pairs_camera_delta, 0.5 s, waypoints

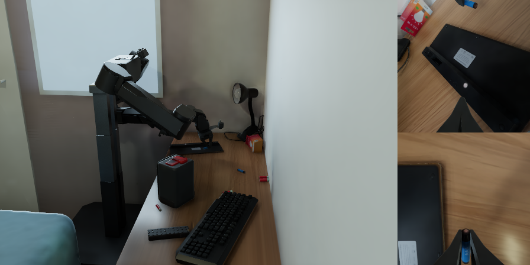R 54 69 1968, 29 87 39, 16 35 -92, 9. L -116 22 2076, 81 58 -2, -52 71 -47, 0. Camera 799, 0 -94 -34

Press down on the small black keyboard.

R: position x=-4 y=-38 z=+115 rotation rx=+0.3 ry=+1.1 rz=-4.9 grip=-9 | L: position x=-24 y=+13 z=-4 rotation rx=+7.2 ry=+3.2 rz=+4.9
